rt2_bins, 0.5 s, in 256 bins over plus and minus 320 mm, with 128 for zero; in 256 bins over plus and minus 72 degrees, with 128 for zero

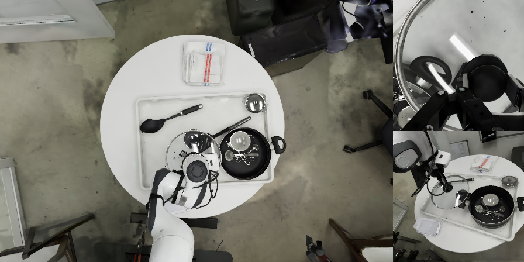R 582 -110 207, 5 4 -100, 51 86 6, 46. Camera 650 -115 1526, 4 0 -100, 8 -100 0

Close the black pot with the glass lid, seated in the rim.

0 140 75 128 123 124 128 240
